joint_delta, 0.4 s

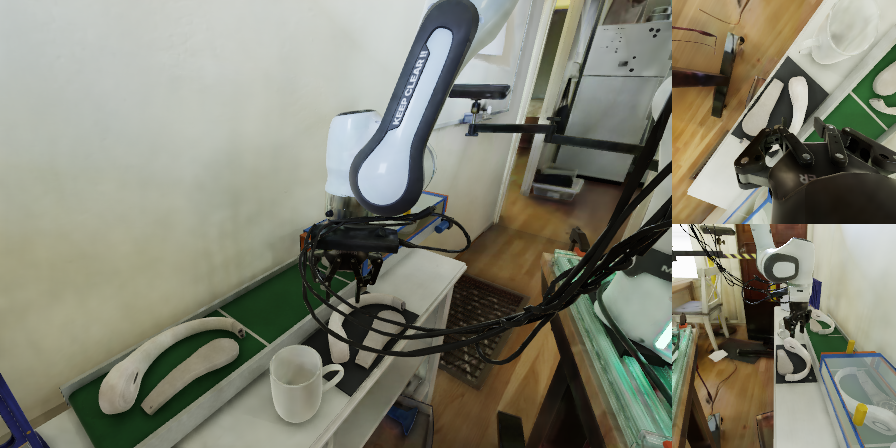R joints 9 27 0 -136 12 165 66, 496 73 116, 3 5 -100, 93 37 4, 53. Camera 318 571 514, 33 -85 -42, -93 -36 0

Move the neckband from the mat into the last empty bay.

R570547448547460483541501
